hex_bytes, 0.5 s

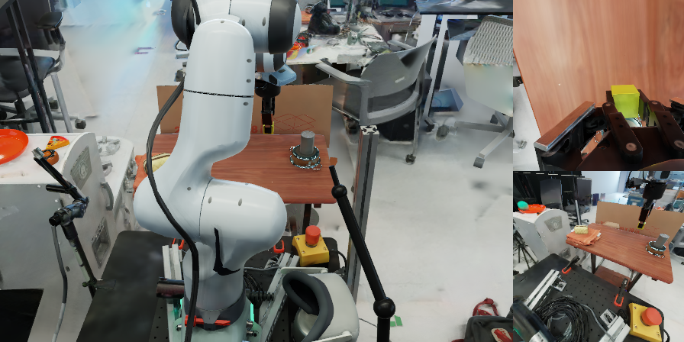R 38 720 1183, 2 100 -1, 9 1 100, 29. Camera 845, 0 60 80, 100 0 0

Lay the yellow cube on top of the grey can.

52D85076B7FB8037F4FFD
